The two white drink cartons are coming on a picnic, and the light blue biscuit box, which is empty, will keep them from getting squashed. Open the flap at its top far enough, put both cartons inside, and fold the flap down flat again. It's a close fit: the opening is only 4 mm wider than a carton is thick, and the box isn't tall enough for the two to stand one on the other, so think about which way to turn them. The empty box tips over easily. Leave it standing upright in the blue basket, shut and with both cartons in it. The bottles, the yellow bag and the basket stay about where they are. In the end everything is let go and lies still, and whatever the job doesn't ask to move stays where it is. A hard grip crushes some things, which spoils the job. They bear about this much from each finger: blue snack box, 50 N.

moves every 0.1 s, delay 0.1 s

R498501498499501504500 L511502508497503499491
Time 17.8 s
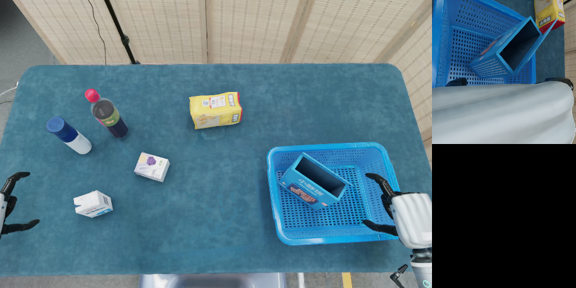C568 R590658278445572543492445583105e615593200 L391662277547574548490450586104e378591200

R496501496498501509500 L522503516493505498491
R496502495498502511500 L530503521492507498500
R497502495498502510500 L530503522492507498500
R496502494498502511500 L530503522492507498500
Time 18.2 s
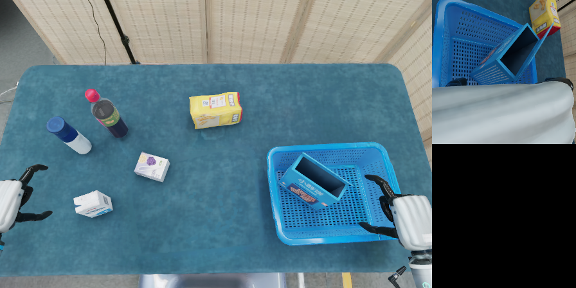C568 R588658277437566542500446584105e615594199 L399664283552577538495459591097e379587205

R496502494498502511500 L530503522492508498500
R496502494498502511500 L531503521492508498500
R496502495498503511500 L530503521492507498500
R497502496499502507500 L521502515494505499500
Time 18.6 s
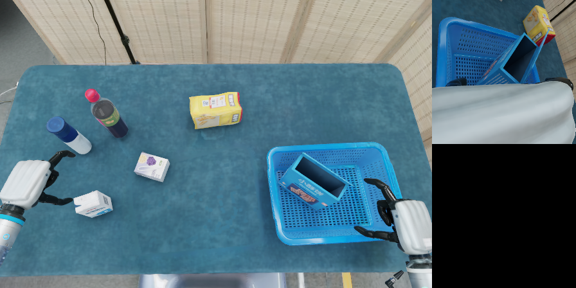C568 R586659275428556542511450586105e615596198 L411665292557579523504470595097e382582214

R497501496499502508500 L520505515494505499500
R496501495498502511500 L523510518493506498500
R496502494498502512500 L527511521493507498500
R496503494498502512500 L524518519493507499500
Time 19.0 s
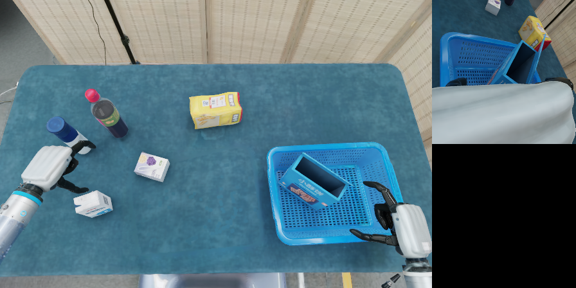C568 R584659273422546542520454586105e614598196 L420668299561579511510479597097e385581222

R496503494497502512500 L522523518493507499500
R496502494497502511500 L519524515493506499500
R495503494498503511500 L517526514494506499500
R495503494498503512500 L516530513494506499500
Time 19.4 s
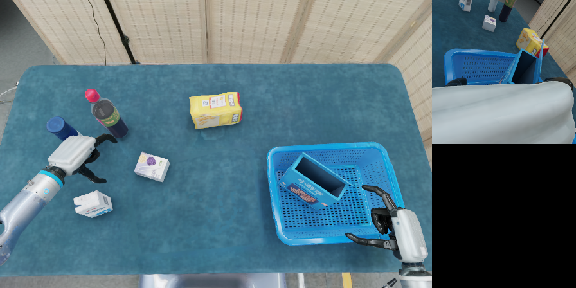C568 R582660271416534543529461587105e614600195 L428677306564577498518488598097e390586231

R495502494498502513500 L515531512494506500500
R496502494497502513500 L514528512495506501500
R496503494497502512500 L513525511496505501500
R496503494498502510500 L511521509496504500500
